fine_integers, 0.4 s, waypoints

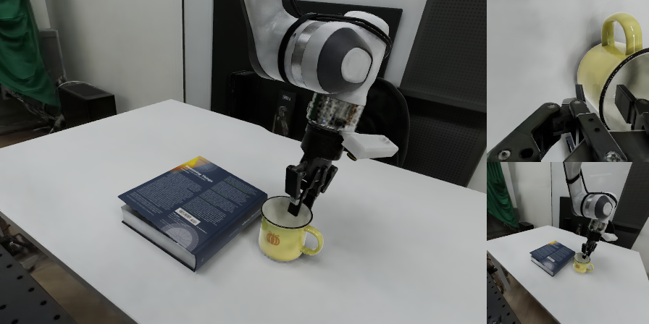R 547 -163 76, -24 6 -97, -94 25 25, 33. Camera 75 -318 429, 75 46 -48, 56 -83 7
54749,-16339,7573,18146,-23573,-2934,3336

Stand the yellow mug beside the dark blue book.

55768,-16480,12324,18180,-23604,-2870,5387
